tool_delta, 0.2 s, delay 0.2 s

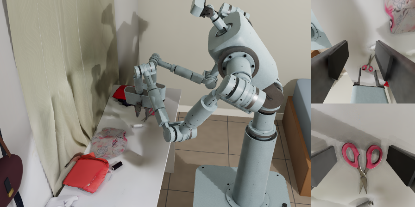R -17 1275 1811, -1 100 0, 87 1 -50, 88. L -69 1143 1563, 6 98 20, -95 -1 32, 45. Base. Head 0 66. Camera 1298, 0 56 83, 100 0 0

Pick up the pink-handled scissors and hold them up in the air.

R500501511499500501494 L500500500500500500499 B500500500 E500500
